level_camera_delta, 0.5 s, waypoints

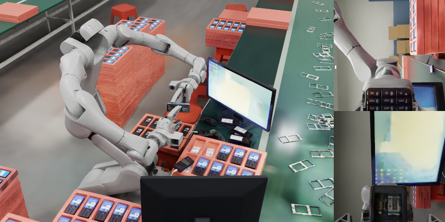R 56 983 1406, 45 2 89, 0 100 -3, 69. L 33 984 1486, -40 0 -92, 1 100 -1, 44. Camera 1266, 0 56 83, 100 0 0

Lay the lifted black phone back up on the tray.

R510505534503499500500 L500504501501500500493
